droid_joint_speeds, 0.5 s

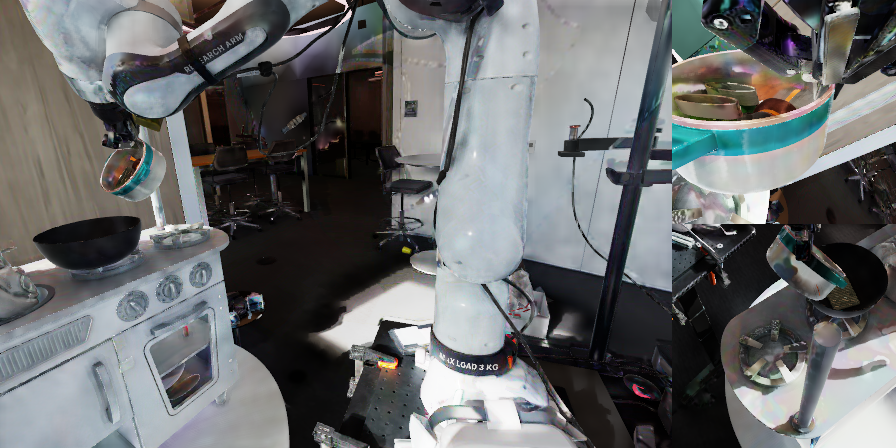R joints 1 0 12 -106 -57 122 16, 673 -3 244, 52 -61 -60, 12 -65 75, 6. Camera 26 512 274, 35 -89 -30, -94 -35 -4

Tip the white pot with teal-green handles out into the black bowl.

[0.21, 0.28, 0.09, 0.18, -0.45, -0.40, -0.12, 1.00]
